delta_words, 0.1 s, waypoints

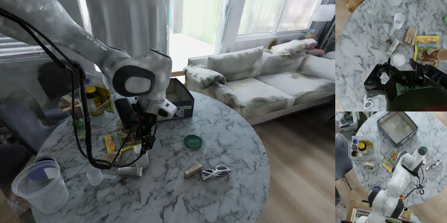R -101 458 428, -25 96 -12, -43 0 90, 69. Camera 567, 0 57 82, 100 0 0

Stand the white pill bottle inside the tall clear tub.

R right 2 down 7 away 1 tipaway 1 tipright 1 close 1
